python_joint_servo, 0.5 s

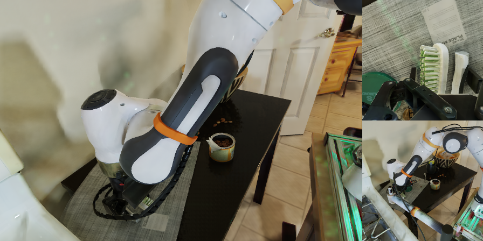R joints 33 42 -6 -101 1 141 39, 574 292 8, -2 -7 -100, 20 98 -7, 80. Camera 281 588 537, 37 -75 -54, -91 -41 -4
arm.servo_j([0.581, 0.731, -0.107, -1.765, 0.016, 2.456, 0.683])
arm.gripper.move(0.080)

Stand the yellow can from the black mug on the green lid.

arm.servo_j([0.587, 0.515, -0.144, -1.834, 0.017, 2.312, 0.708])
